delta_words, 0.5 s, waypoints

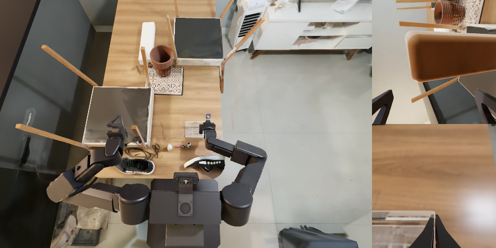R 140 1213 430, -5 74 67, 100 5 3, 1. L -290 843 295, 1 34 94, 0 94 -34, 99. Camera 1293, 1 94 33, 100 -1 0

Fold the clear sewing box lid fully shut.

R right 9 down 6 near 25 tipaway 18 cw 1 tipleft 1 close 1
